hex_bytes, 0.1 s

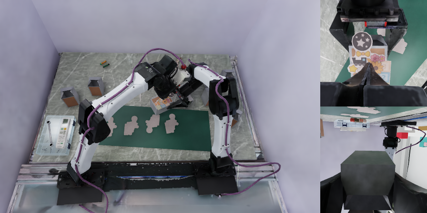R 81 824 483, -72 57 -40, 49 0 -87, 63. L 77 752 477, 47 84 27, 49 0 -87, 0. Camera 952, 5 87 49, 100 -6 0

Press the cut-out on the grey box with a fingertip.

800800800800800800693800805814800800800FFF
